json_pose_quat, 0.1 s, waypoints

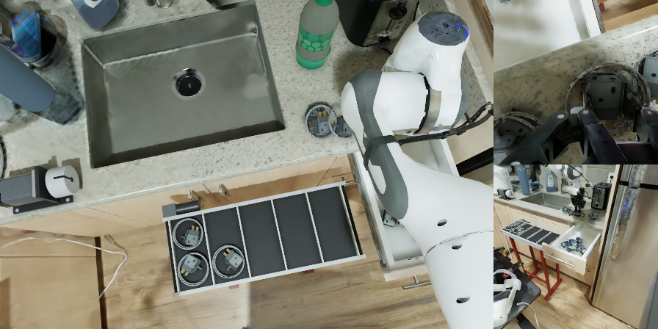R 758 -93 53, 0 -1 -100, 17 98 -1, 36. Camera 444 181 850, 26 5 -97, -4 -100 -6
{"arm": {"position": [0.758, -0.093, 0.053], "rotation": [0.003, 0.087, 0.996, -0.003], "gripper": 0.036}}

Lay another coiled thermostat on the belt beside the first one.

{"arm": {"position": [0.733, -0.080, 0.105], "rotation": [0.000, 0.087, 0.996, -0.003], "gripper": 0.000}}
